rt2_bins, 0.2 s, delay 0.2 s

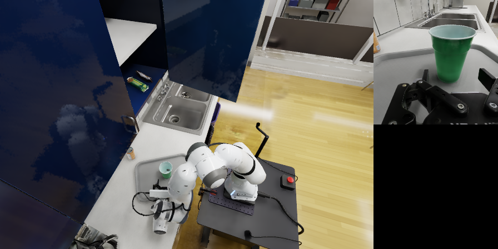R 465 124 66, 30 -92 -25, -95 -31 0, 88. Camera 163 588 1287, 20 -61 -76, -95 -30 0

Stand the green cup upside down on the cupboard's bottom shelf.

0 131 117 127 128 128 128 1
